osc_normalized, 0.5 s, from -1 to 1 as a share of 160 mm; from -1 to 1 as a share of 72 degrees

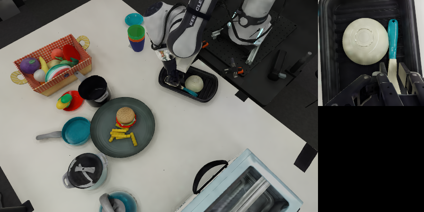R 395 -11 30, -12 35 -93, 95 30 -1, 26. Camera 786 289 769, -30 -34 -89, -75 66 0

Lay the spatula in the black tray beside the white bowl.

[0.006, -0.009, 0.477, 0.000, 0.000, 0.000, -0.10]
